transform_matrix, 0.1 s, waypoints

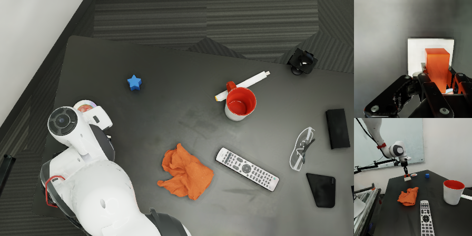R 435 256 49, 1 0 -100, 8 100 0, 30. Camera 257 -17 1308, 22 2 -98, 9 -100 0
matrix: -0.997 0.080 0.006 0.435 0.080 0.997 -0.002 0.256 -0.006 -0.001 -1.000 0.049; gripper: 0.030

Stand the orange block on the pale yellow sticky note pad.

matrix: -0.996 0.091 -0.001 0.439 0.091 0.996 -0.001 0.256 0.001 -0.001 -1.000 0.029; gripper: 0.000
